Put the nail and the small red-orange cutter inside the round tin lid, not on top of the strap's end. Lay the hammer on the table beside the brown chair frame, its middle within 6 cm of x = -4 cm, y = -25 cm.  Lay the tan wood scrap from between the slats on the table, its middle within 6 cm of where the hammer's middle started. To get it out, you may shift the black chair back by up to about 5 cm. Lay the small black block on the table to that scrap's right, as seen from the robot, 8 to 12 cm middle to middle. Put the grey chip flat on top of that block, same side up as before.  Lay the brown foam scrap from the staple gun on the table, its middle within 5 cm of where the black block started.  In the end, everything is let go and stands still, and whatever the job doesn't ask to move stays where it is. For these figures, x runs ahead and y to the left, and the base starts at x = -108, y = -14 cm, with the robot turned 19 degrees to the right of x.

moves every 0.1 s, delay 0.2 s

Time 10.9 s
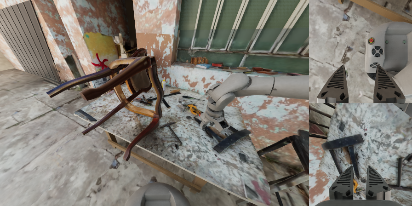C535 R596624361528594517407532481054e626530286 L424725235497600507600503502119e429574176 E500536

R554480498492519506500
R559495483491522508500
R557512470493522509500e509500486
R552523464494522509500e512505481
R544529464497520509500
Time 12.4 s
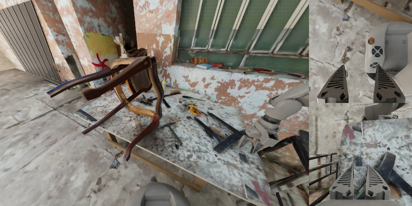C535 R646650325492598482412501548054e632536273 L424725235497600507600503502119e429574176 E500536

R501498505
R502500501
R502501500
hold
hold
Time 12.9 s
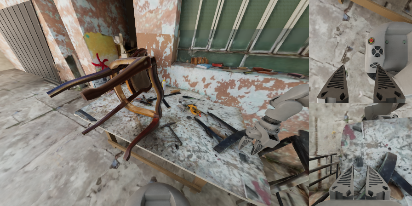C535 R647649328492598484412501547054e632535273 L424725235497600507600503502119e429574176 E500536

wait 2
R500504497499498500500
R499507495499497500500
R497515489499496501500
R495522486498494501500
R495520490499496501500
R495515495
R497507498e500495503
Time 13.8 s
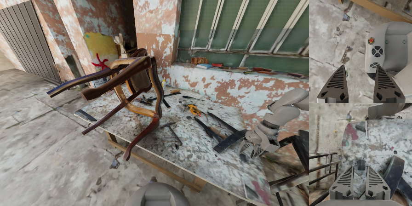C535 R646657324493598482409501541054e632536273 L424725235497600507600503502119e429574176 E500536

R498503498e499494503
R497495510
R500500500500500500500 B500500500
R500500500
hold
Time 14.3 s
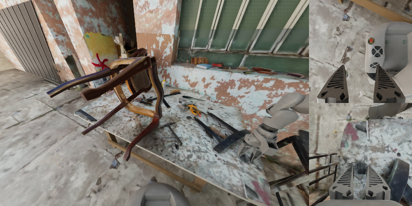C535 R646658323493598482409501542054e632537273 L424725235497600507600503502119e429574176 E500536

hold
R498501498
R498501498
hold
hold
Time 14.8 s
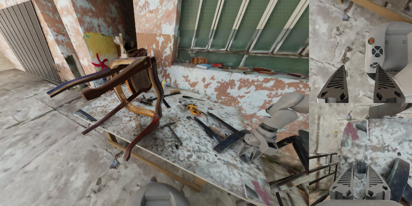C535 R646659323493598481409501541054e632537273 L424725235497600507600503502119e429574176 E500536

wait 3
R499499500
R498499501
R497499501501500501500
R497499502
R497499503
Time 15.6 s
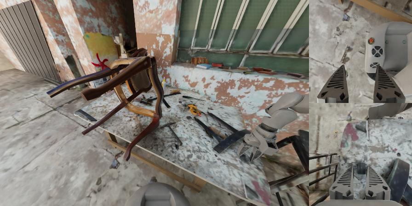C535 R646659322493598481409501542054e632536273 L424725235497600507600503502119e429574176 E500536

R498499504e500491503
R499500503e500489504
R500500500500500500500
R500500500
hold
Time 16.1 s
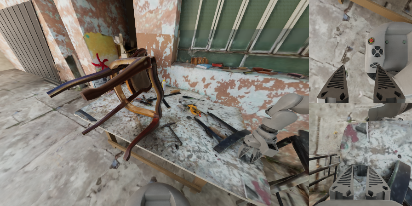C535 R645659321492598480409501542054e632534273 L424725235497600507600503502119e429574176 E500536

hold
hold
hold
R500500499
R500500499500500500460
R500500499500500500460
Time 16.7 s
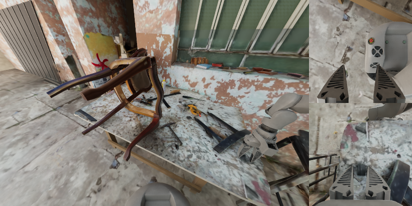C535 R645659321492598480409501542054e632534274 L424725235497600507600503502119e429574176 E500536

R500500500500500500466
R500500500501500500473
R500499500501500500473
R501500501500500499473
R502500502
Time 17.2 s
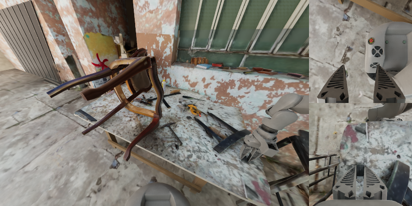C535 R645659320491598481409500542028e632534273 L424725235497600507600503502119e429574176 E500536

R502500502
hold
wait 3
R499494503
R497489506501500500490
R481480507500501503490
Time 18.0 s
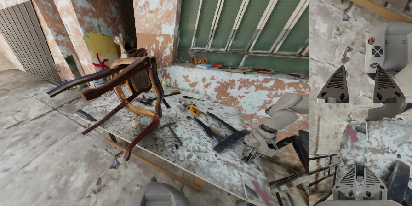C535 R646658321493598480409502542028e632533273 L424725235497600507600503502119e429574176 E500536

R468475505499503505490
R456480496496505507490
R447487489493506509490e499486506
R443490488492507509490e497486511
R443487498493507508490
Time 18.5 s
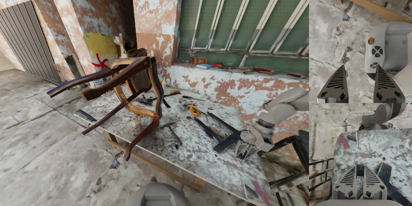C535 R628652317481595474413496550028e632530274 L424725235497600507600503502119e429574176 E500536

R440490504493508506490
R438494509494509504490
R441497521496510500490e494499514
R444499532498510497490e492501518
R449504537499510495490
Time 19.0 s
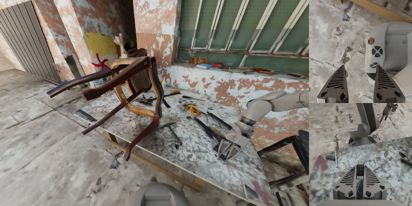C535 R595647323468590470425495566028e628525282 L424725235497600507600503502119e429574176 E500536

R454507543501510493490
R459508549503509491490
R462509552504509491490
R463509555505509491490e472507535
R466510556506509490490e468511533
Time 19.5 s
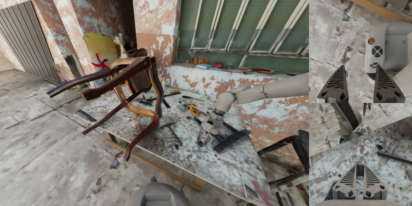C535 R572650348475595480439500579028e618526297 L424725235497600507600503502119e429574176 E500536

R473515543504508492490
R476517535504507494490
R485517520502504496490
R492517507
R496510501500500500522
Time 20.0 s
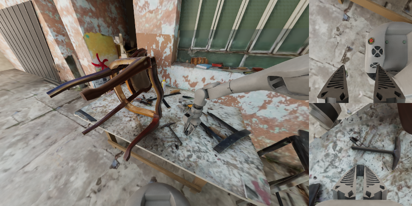C535 R562656365484598489449501586028e607529308 L424725235497600507600503502119e429574176 E500536

R495503500501500501522
R495499501501500501520
R498499502
R498498503
R498498502
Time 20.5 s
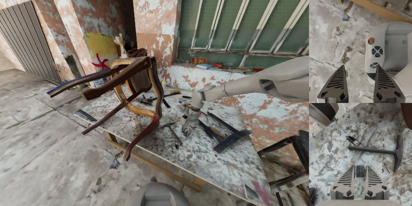C535 R561659365484598489449501586048e605531309 L424725235497600507600503502119e429574176 E500536

R498498502
R498499502
R498499501
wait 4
R500493500
R501486501
R515482498495507497500
R527480495490515494500
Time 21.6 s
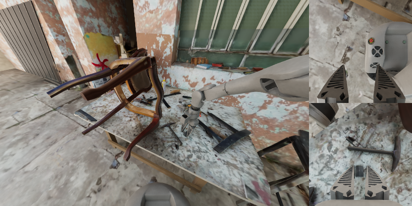C535 R561655365484598489450502587048e605530309 L424725235497600507600503502119e429574176 E500536

R542482497490525491500
R551486497491531490500
R557485496495534490500
R560483496498535489500
R559480496500535490500
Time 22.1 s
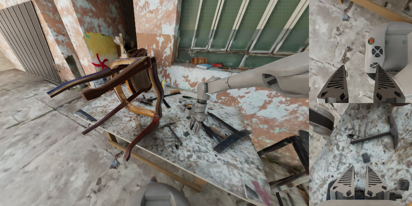C535 R582647364491598482498518598048e607527308 L424725235497600507600503502119e429574176 E500536

R557479496501535491500
R558482497503536492500
R558484498504536492500
R559487498505536493500
R558490498506535495500
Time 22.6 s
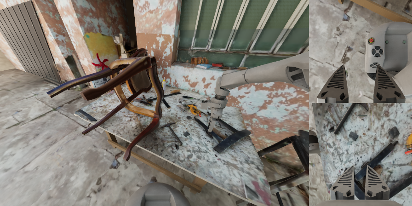C535 R609638364496599491558510581048e614524302 L424725235497600507600503502119e429574176 E500536

R557493499508535497500
R557495498509536497500
R552498496508532499500
R546503493506528500500
R533505493504519500500
